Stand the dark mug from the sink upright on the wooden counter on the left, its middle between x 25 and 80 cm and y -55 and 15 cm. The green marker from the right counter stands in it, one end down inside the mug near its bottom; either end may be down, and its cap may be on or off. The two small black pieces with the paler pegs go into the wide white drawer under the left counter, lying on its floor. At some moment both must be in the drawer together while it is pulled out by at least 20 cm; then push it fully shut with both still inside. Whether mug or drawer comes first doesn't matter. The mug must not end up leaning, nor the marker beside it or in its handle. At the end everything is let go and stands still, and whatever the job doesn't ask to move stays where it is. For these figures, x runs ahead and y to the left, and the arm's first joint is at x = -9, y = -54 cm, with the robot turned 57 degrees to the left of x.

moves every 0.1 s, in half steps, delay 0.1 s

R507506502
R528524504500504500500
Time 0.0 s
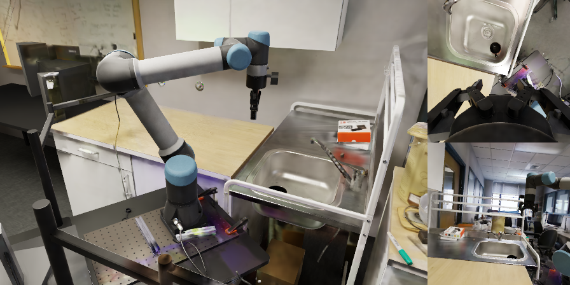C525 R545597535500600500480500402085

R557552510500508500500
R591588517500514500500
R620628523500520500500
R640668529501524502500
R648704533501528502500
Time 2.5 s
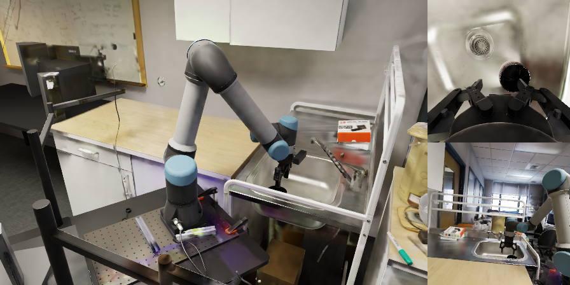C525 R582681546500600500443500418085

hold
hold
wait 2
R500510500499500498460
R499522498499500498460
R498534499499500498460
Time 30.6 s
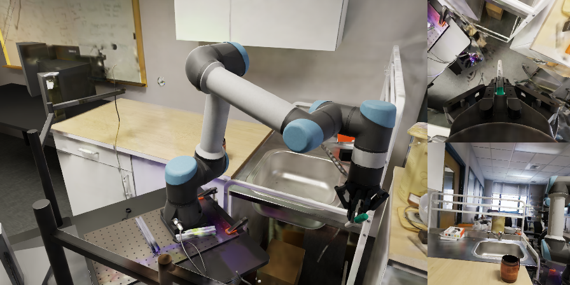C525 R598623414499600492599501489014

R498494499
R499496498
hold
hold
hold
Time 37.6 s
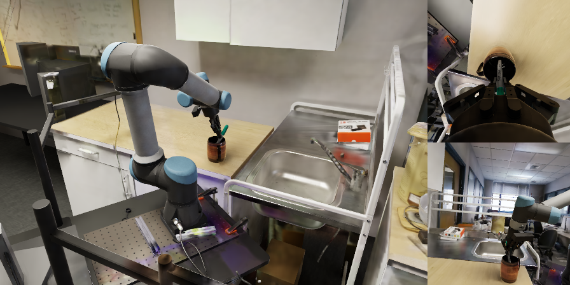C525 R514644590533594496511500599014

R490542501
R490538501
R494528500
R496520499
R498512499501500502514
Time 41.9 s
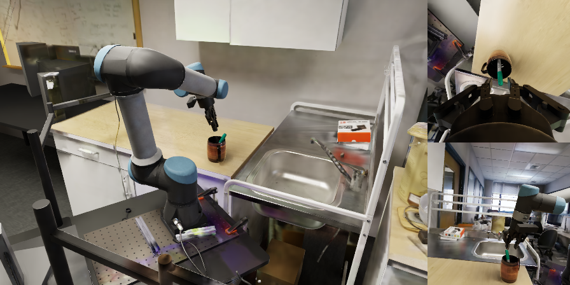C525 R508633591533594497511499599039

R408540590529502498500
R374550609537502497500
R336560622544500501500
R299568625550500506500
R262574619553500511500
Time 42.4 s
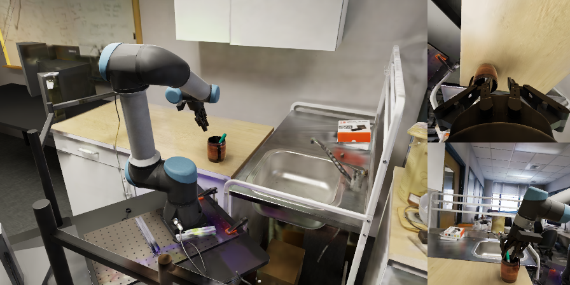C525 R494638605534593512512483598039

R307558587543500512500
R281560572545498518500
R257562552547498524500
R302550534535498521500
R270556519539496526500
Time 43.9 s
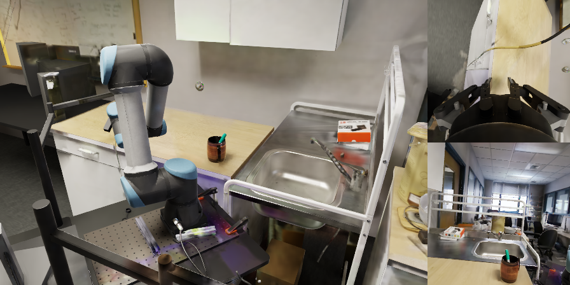C525 R396659610495577564528440575039

R356528395509492537500
R398522418506494527500
R435516444503496518500
R464512465501498510500
R482510480
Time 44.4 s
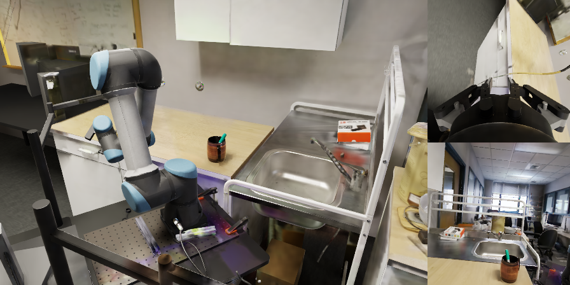C525 R376662597479571567536442573039

R493508490
R498508492
R499506496
R501506496
R499504498
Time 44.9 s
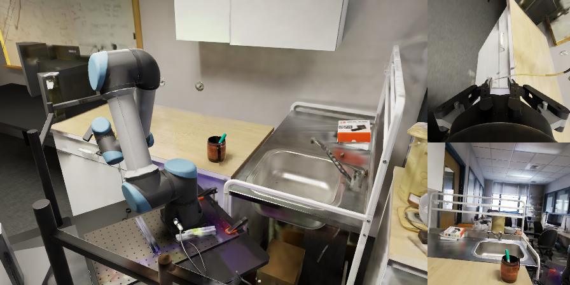C525 R374663595478571567537442573039

hold
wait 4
R498500507
R487504525503500497500
R469508551506502492500
R447516583509504489500
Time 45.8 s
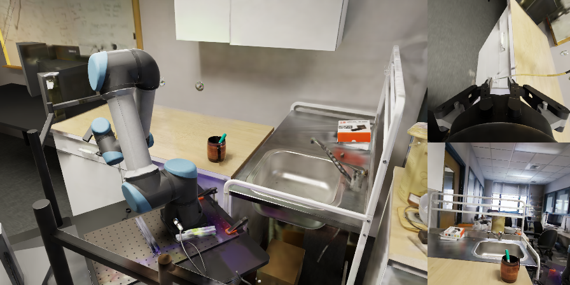C525 R374664595478571567537442573039

R427524612512508484500
R405532635517510480500
R388542650520512477500
R374554659522512475500
R363564658525514472500
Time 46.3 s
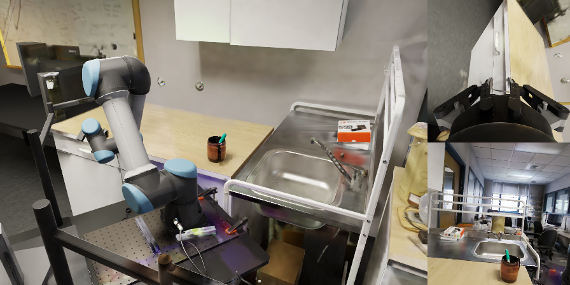C525 R362668612486567573535434567039

R359574651525514472500
R360582638527514471500
R365586620527514471500
R373588600526514474500
R386586578524514474500
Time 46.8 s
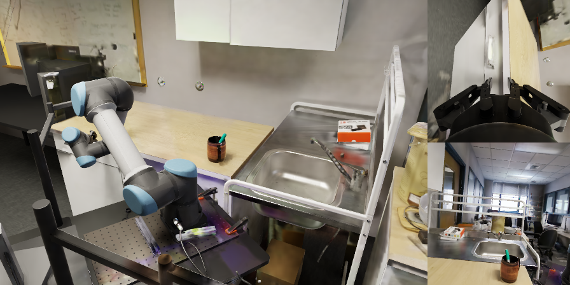C525 R342678634501558581529422555039

R401582559522514477500
R416572542519512480500
R435560528516510485500
R455546518511508488500
R472530511508504493500
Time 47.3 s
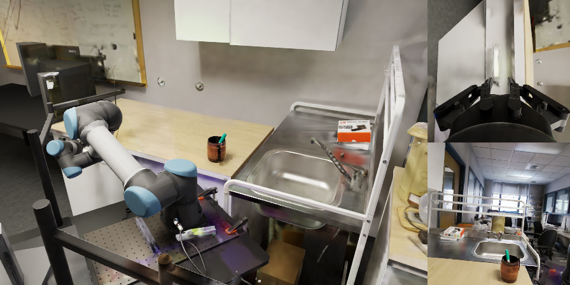C525 R327690643513548587523413545039

R485518505505502494500
R492510502
R496504501
hold
hold
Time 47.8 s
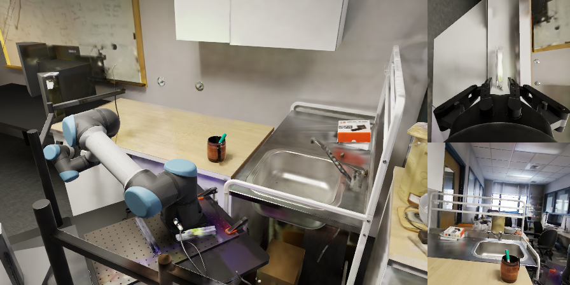C525 R324693644515545588521412542039

hold
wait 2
R502506512
R504510522
R505516532
R507518538
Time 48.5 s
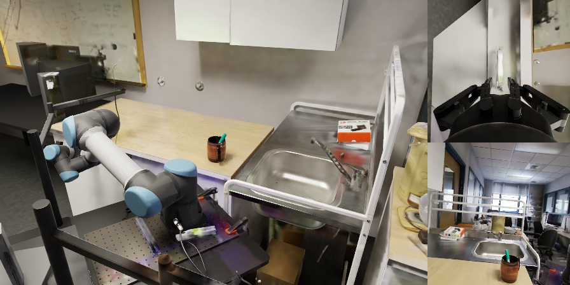C525 R324693645515545588520412542039

R510518539
R510516539
R508514533
R509512529
R506508521
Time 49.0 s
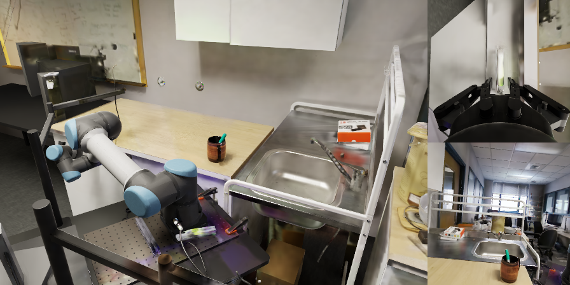C525 R325696650515545588520412542039

R505504515
R505502509501502502462
R504500507501502502462
R504500505501502502462
R504500505
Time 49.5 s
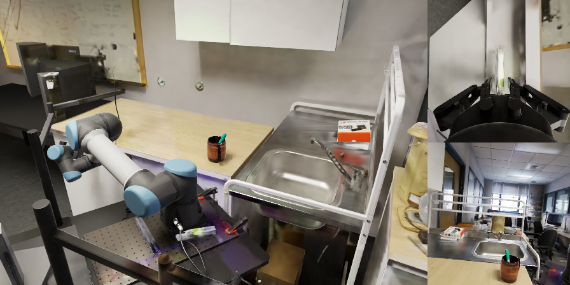C525 R325697652515545588520412542033

R503500503501500502473
R502498501501500502478
R502498501501500502478
R502498501500500500478
hold
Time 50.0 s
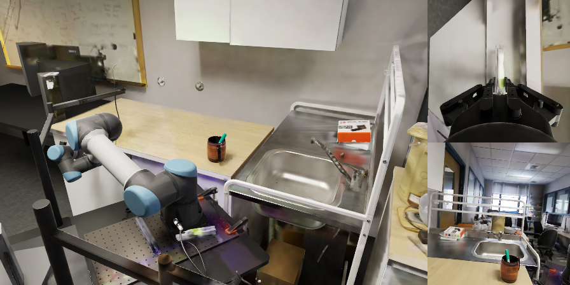C525 R325697652515545588521412542022

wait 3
R497500490497500503490
R492498479495500504490
R486498469491500505490
R482498461489500505490
R479498456489498505490
R477500452489498505490
R479500456489498505490
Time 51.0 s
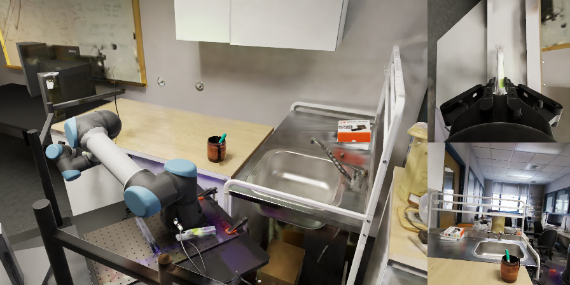C525 R323697648513549586523414546022

R478500454489498505490
R477500452490498507490
R477500451490498507490
R476500449490498507490
R474500449487498506490
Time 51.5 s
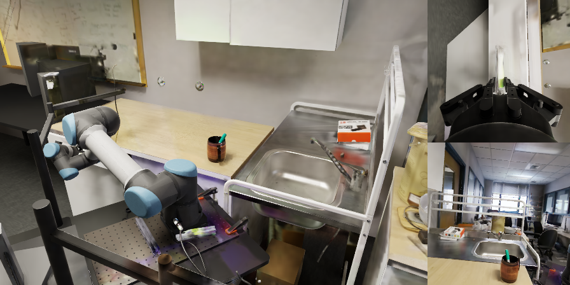C525 R320697642510554583526418550022

R474500449487498506490
R477500452489498505490
R477500452489498505490
R477500451489498505490
R477500451489498505490
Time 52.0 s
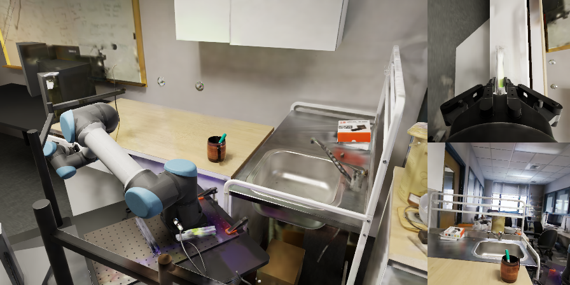C525 R317697636508559580529422555021

R474500449487498506490
R474500447487498506490
R474500447487498506490
R477500451489498505490
R477500451489498505490
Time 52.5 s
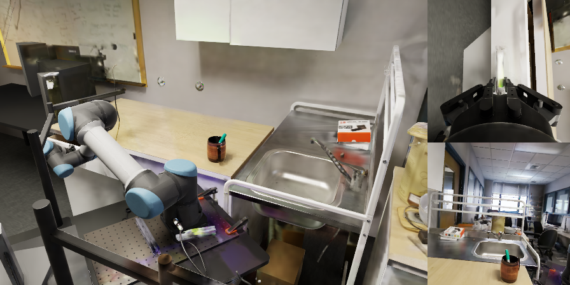C525 R314697629505564577531426560021

R477500451489498505490
R474500449489498505490
R474500447487498506490
R474502447487498506490
R473502445488498508490
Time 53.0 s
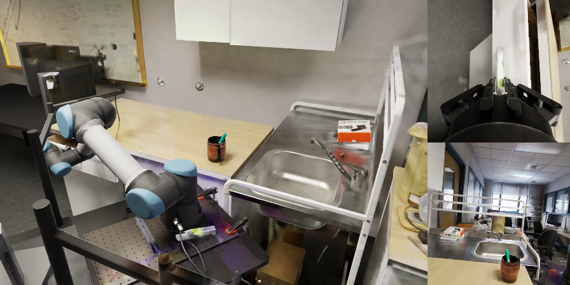C525 R311697623502568573533430564021

R476502449489498505490
R474502449490496507490
R474502449487496506490
R474502447487496506490
R473502445487496506490
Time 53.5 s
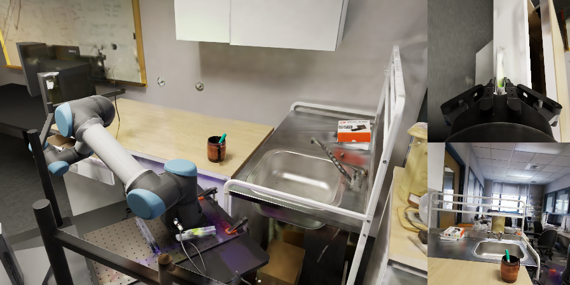C525 R307697617499572569535435568020

R473502443487498506490
R473502443488498508490
R474502447487498506490
R474502447486496508490
R474502447484496509490
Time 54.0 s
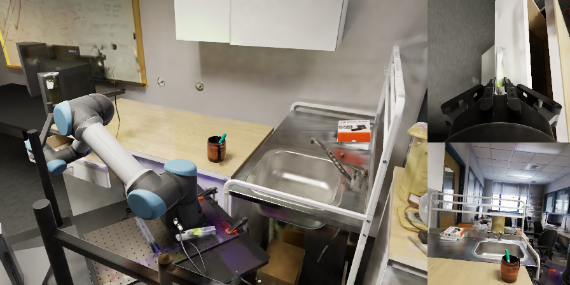C525 R304696611496576565537441571020

R479502456486496508490
R479502458489498505490
R479502458493498504490
R480502460
R482502461
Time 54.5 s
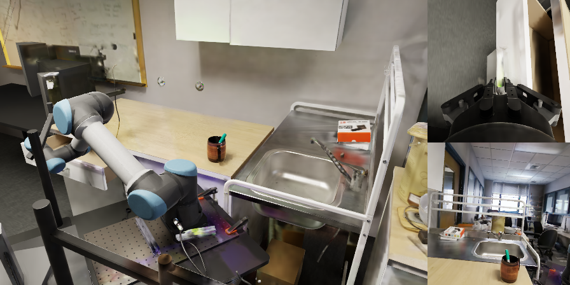C525 R301696606492579561539446575019

R483502465
R487502470
R489502476499498498514
R492502481499498498513
R494502485499498498513
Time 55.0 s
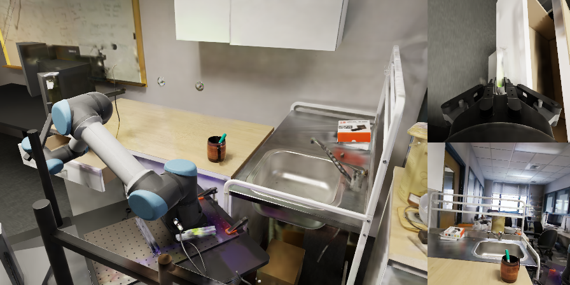C525 R300696603492579560539447575019

R494502487499498498513
R495502489499498498510
R495502491
R496500493
R497500497
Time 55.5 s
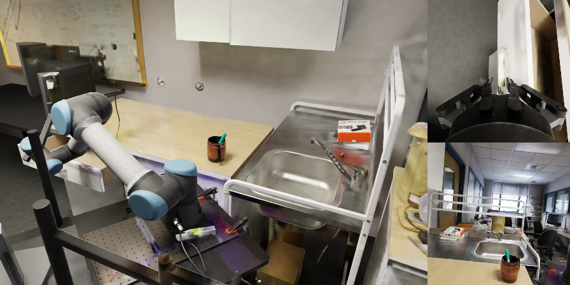C525 R299697601492580560538447576033

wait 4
R503492495
R504482486
R504472480
R506466477
R507464475504490507500
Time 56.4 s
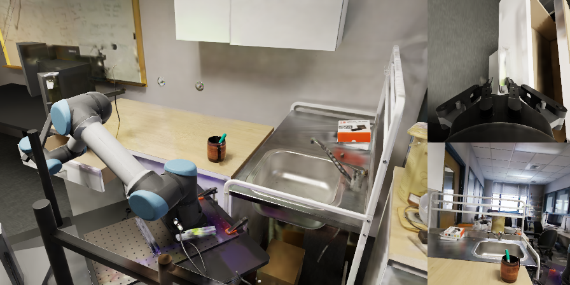C525 R299696600492580560537447576033

R512464476508478514500
R514464477512468519505
R516462476516460525505
R519462480518456526506
R519460480518454526506
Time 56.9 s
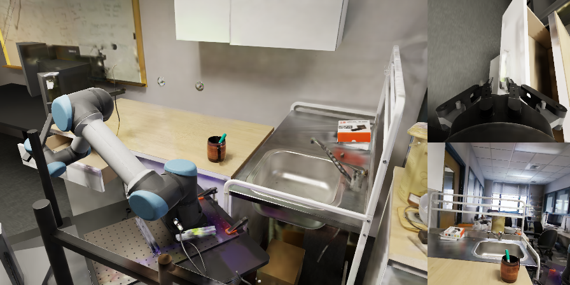C525 R301692596480576561532446578034

R521460479519454528500
R521458479519454528500
R521458479521454527500
R521458479521454527500
R516466485516464520500
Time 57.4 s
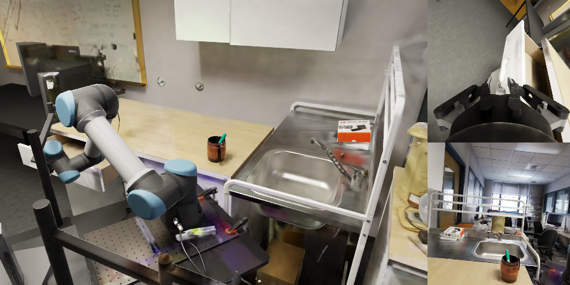C525 R303688592455566560520442579038

R514474490510476514500
R509480495507486508500
R506486500504494505500
R505488503
R503490503
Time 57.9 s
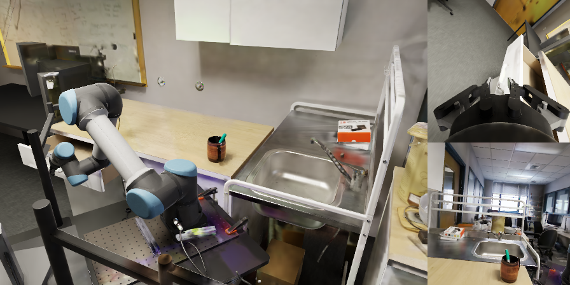C525 R305685590444560557514439578038

R503490503
R501492502
R501496502
hold
hold
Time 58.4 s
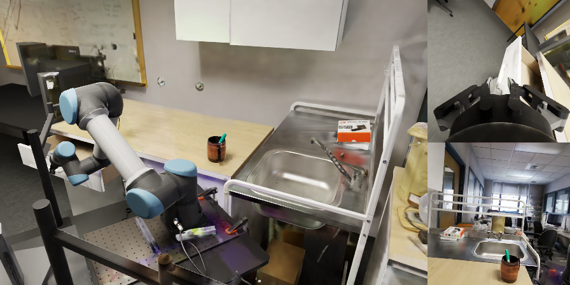C525 R305684591443559557515439578038

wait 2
R509494508498502501500
R536474529492508502500
R578444558487518504500
R633410590477532507500
R691378610469546509500
R667398590473540508500
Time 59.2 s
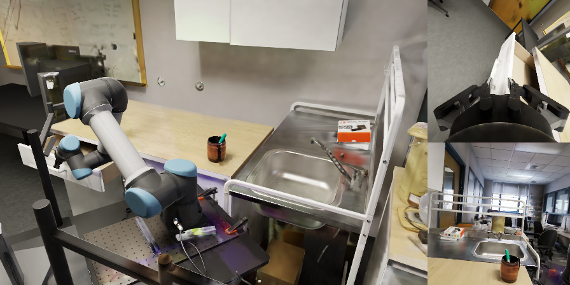C525 R313678597446561558521443579038

R709384590468548512500
R751378577463556515500
R709404557470546513500
R750398540465556517500
R777402513463566522500
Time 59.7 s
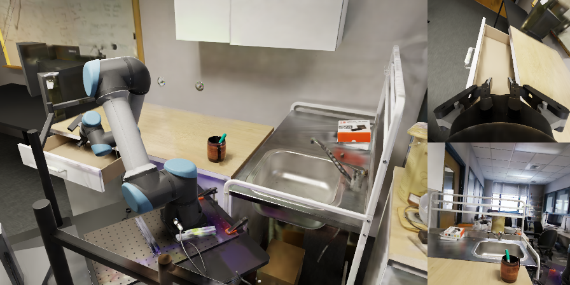C525 R345660611457568560545458579038

R725426504470554517500
R748430478466562520500
R755444451465566523500
R701462453472552519500
R703472433471556521500
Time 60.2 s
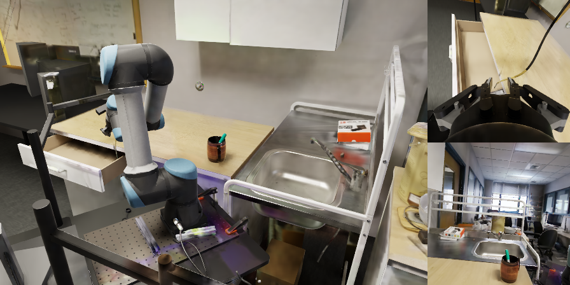C525 R382647611469574559571477566038

R691486418471556523500
R679496409471556523500
R655504412475552522500
R616510426480542518500
R574510449487528512500
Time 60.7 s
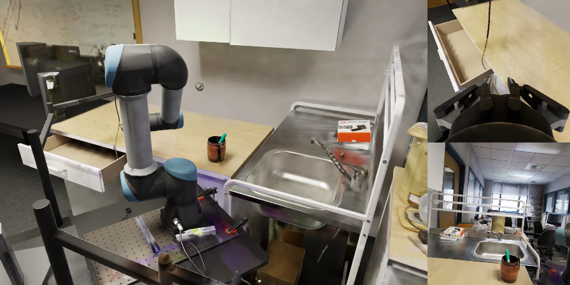C525 R410644600477579556589494545038

R541508469492516507500
R520506484495508504500
R508504491
R503504495
R501504496
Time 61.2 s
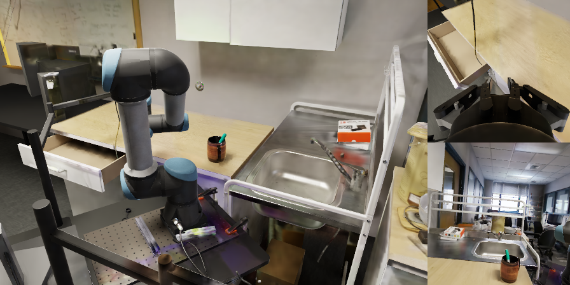C525 R417645595479581555593500537038

R501504498
hold
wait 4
R505498509
R519496534499506498500
R545490572498514499500
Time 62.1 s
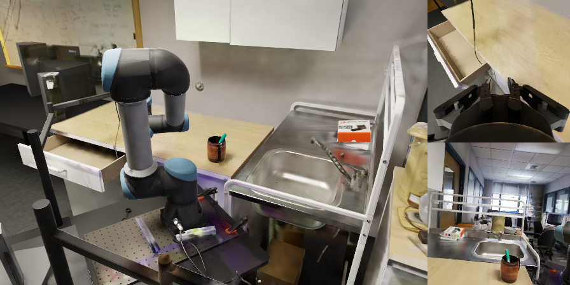C525 R418645595479581555593500536038

R582484620493524498500
R627480667491534498500
R678478706489544497500
R653482669491538498500
R698482689489544497500
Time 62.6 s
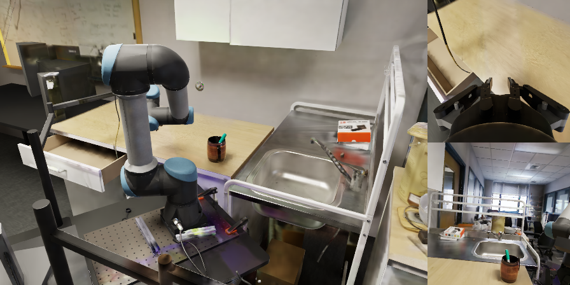C525 R431643613486583554597500524038

R654488638491534498500
R711488662487542500500
R668492621492532500500
R742494647488544502500
R693496609492534500500
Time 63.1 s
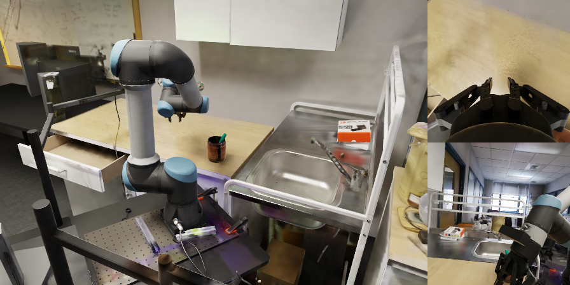C525 R458641637498586551600500504038

R776500626488546502500
R720502593490536501500
R806508601486548502500
R743508572490536501500
R829514569486548502500
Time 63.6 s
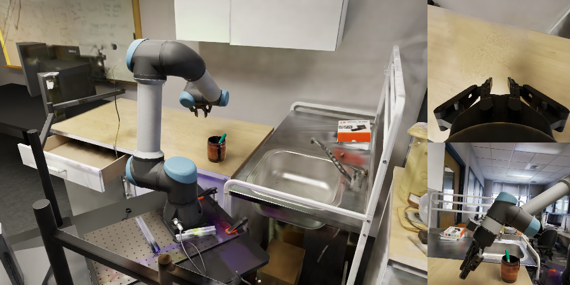C525 R494641654507589546599501483038

R760512545490538503500
R845520529487548504500
R769518513490538503500
R702514506492528502500
R772524481491538505500
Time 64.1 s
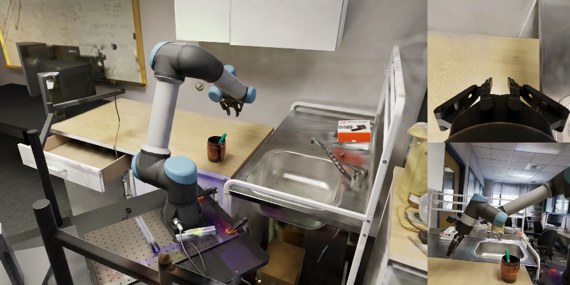C525 R537643661515591538593500462038

R711520481493530504500
R812532448489544505500
R751526452491536505500
R826538411490546507500
R753530424491536505500
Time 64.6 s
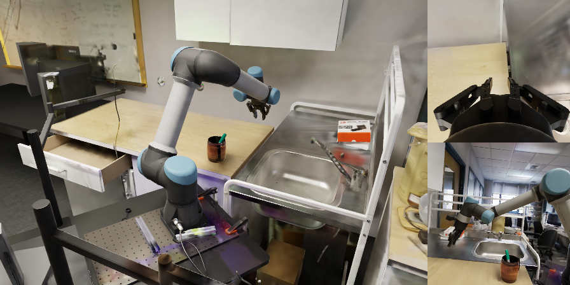C525 R575647657519593531584500446038

R808542379490544507500
R735534400493534506500
R778544356492540507500
R710534385493532506500
R744544346492538509500
